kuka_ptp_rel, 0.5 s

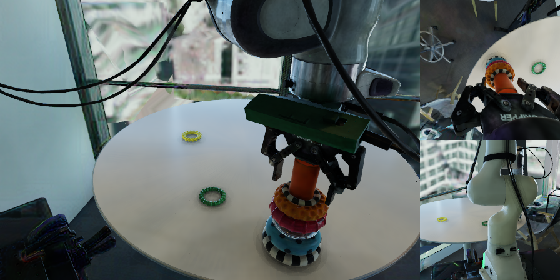R joints -7 18 -19 -119 9 135 -39, 531 -251 133, 0 0 -100, -15 99 0, 88. Camera 191 -426 417, 56 68 -47, 77 -63 0

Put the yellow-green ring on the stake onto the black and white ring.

PTP_REL {A1 0.66, A2 -5.17, A3 -0.87, A4 2.01, A5 -2.77, A6 -6.81, A7 1.89}
GRIP(87.4)
